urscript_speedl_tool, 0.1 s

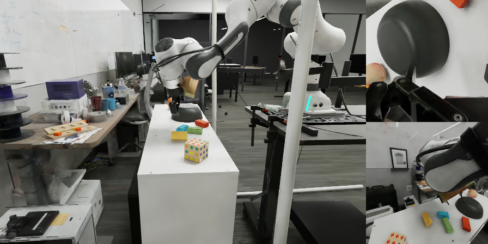R -11 235 981, 16 79 59, -25 61 -75, 89. Camera 321, 0 30 96, 100 -1 0

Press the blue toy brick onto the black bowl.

speedl(in_tool([0.040, 0.085, -0.014, -0.62, 0.10, 0.18]), a=5)
rq_move(0)
